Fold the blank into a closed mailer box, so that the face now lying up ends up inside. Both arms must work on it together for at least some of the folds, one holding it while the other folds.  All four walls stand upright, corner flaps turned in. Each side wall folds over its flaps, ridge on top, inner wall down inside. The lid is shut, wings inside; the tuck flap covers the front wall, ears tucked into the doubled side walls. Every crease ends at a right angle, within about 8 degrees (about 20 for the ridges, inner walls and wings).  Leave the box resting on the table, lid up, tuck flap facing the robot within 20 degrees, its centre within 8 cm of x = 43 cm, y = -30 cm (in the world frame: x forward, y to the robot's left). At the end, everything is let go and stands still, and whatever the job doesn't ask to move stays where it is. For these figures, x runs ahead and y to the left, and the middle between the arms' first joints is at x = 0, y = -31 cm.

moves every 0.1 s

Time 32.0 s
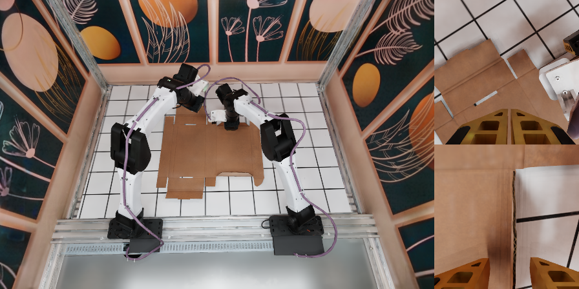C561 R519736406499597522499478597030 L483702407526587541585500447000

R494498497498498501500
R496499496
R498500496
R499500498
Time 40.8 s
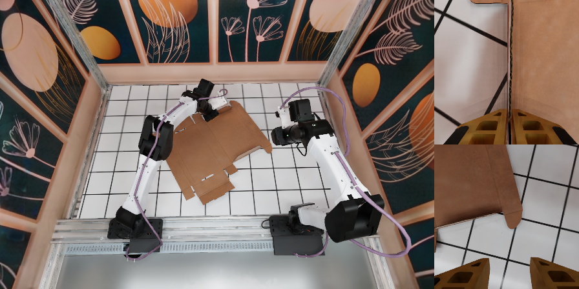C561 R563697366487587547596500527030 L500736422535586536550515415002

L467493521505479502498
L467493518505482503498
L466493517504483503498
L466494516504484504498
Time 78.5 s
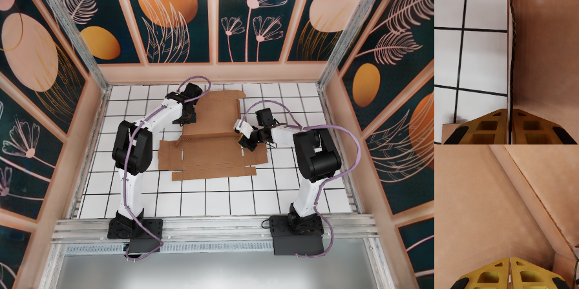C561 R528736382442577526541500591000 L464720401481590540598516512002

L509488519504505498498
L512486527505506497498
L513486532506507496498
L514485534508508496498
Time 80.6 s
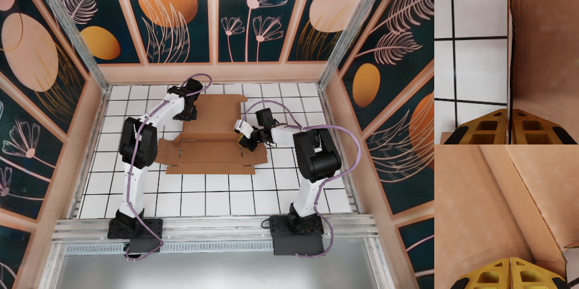C561 R528736382442578526541501591000 L465722407482592536598518503002

L512486521511500495498
L511486516510500495498
L509486511507500496498
L507488506505499497498
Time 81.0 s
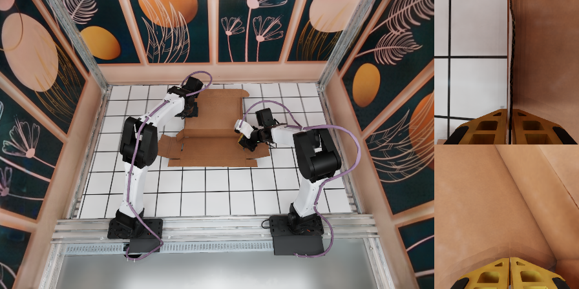C561 R528736382442578526541501591000 L467721412485589543599515504002

L504491500
L502493498
L500493497
L500494497
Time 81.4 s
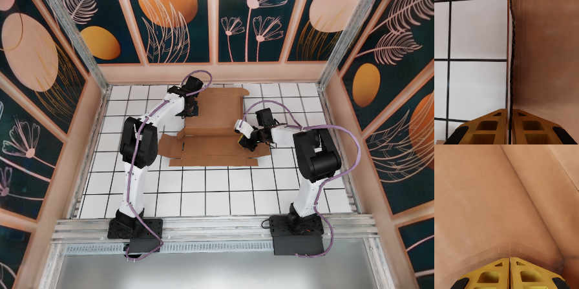C561 R528736382442578526541501591000 L468721412486589544599514504002

L500494497
L500494497
L500494497
L500495497
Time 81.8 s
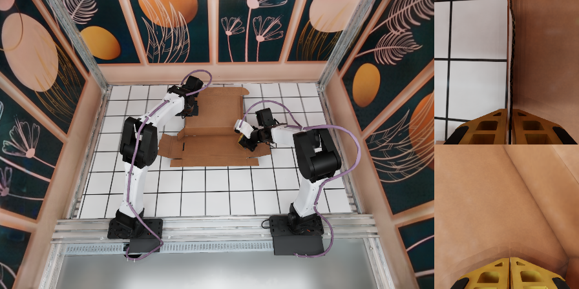C561 R528736382442578526541501591000 L468720412486589544599513505002

L499496497
L500496498
L500496498
L500496498
L500496499
L500497499
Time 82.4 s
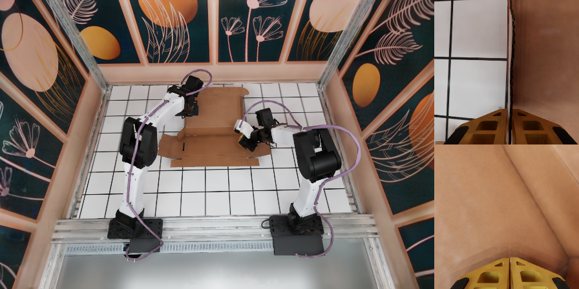C561 R528736382442578526541501591000 L468720412486589544599513506002

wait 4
R500503499500499500500 L499500499
R500505498499498500500 L499500498499501501498
R499509496 L499500496
R499512495 L499500494497501501498
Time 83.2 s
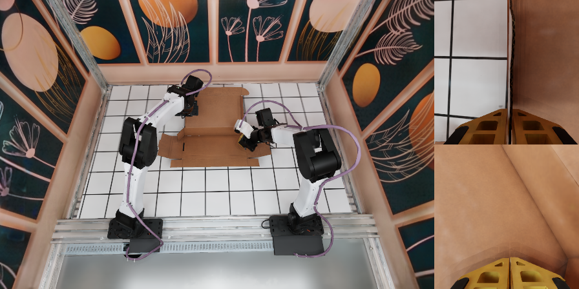C561 R528736382442578526541501591000 L468719412486589544599513506002

R499515493 L499501493497501501498
R499518493 L500502493497501500498
R499519493 L501502494
R500520492 L501503493497501500498
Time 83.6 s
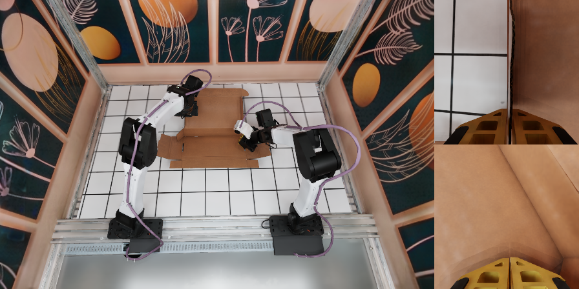C561 R528737382442577527541500591000 L467719410485589542599514505002

R500522492 L501504492496501500498
R500523491 L501506491496501500498
R500523491 L501506492496501500498
R499522491 L502505494497500499498
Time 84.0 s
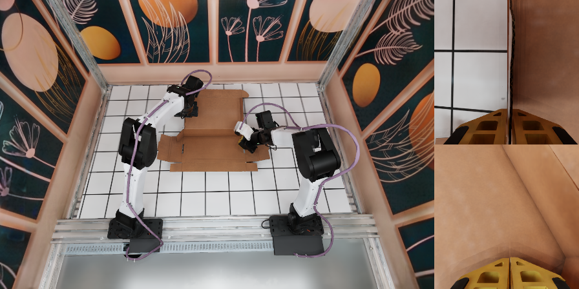C561 R529739382442577527541500591000 L467719409485590541599515505002

R499521492 L501505495
R499519492 L502504496
R499518492 L501504496
R499518492 L501504497
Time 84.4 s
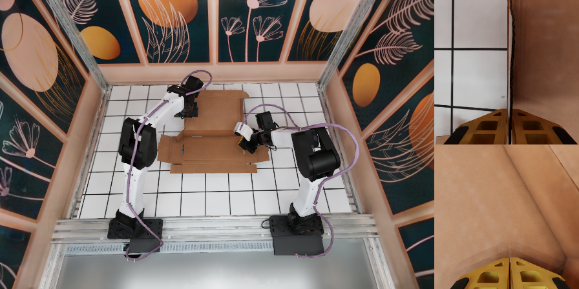C561 R529739382442577527541499591000 L467719409485590540599515504002

R499517492497498500500 L501504497
R499517492497498500500 L501504497
R499515491497498500500 L501503498
R499509493 L500503499
